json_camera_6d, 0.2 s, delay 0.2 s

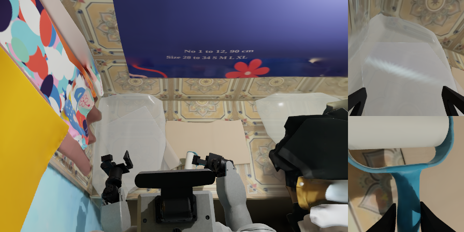R 165 243 1324, -24 15 96, 25 -95 21, 27. L -265 188 1265, -4 -66 75, 95 -26 -18, 89. Camera 1353, 0 -49 -87
{"right": {"position": [0.165, 0.243, 1.324], "rotation": [-0.940, -0.286, -0.184, 0.247, -0.946, 0.212], "gripper": 0.027}, "left": {"position": [-0.265, 0.188, 1.265], "rotation": [-0.318, -0.702, -0.638, 0.947, -0.263, -0.183], "gripper": 0.089}}

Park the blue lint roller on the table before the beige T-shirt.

{"right": {"position": [0.219, 0.329, 1.309], "rotation": [-0.968, -0.112, -0.223, 0.075, -0.983, 0.167], "gripper": 0.000}, "left": {"position": [-0.265, 0.188, 1.265], "rotation": [-0.318, -0.702, -0.638, 0.947, -0.263, -0.183], "gripper": 0.089}}
